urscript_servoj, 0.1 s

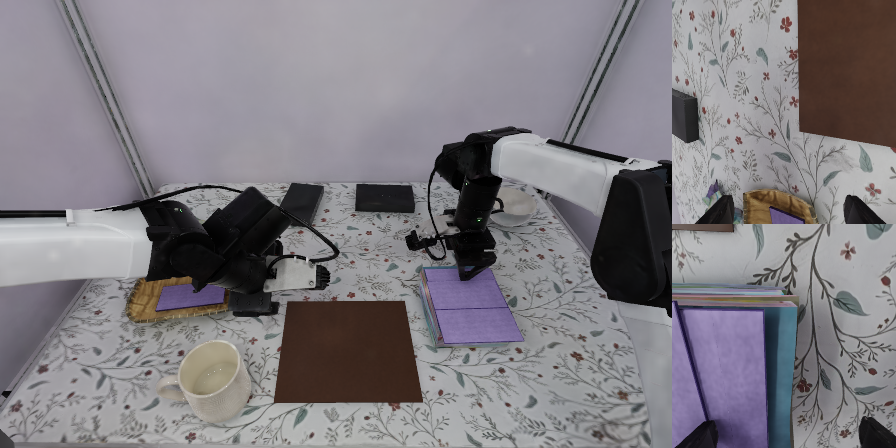R joints 21 130 116 -76 -1 -74, 410 -237 79, 0 1 -100, 100 8 0, 80. L joints -50 98 72 -34 -15 46, 302 105 122, 51 -20 -84, -85 0 -52, 61. Camera -81 -20 578, 77 4 -64, 4 -100 -1
servoj([0.3596, 2.2745, 2.0244, -1.3307, -0.0148, -1.2872]) # right
rq_move(24) # right
servoj([-0.8691, 1.7113, 1.2518, -0.5976, -0.2595, 0.8105]) # left
rq_move(77) # left

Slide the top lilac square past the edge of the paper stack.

rq_move(19) # right
servoj([-0.9705, 1.7454, 1.2392, -0.4377, -0.4045, 0.7668]) # left
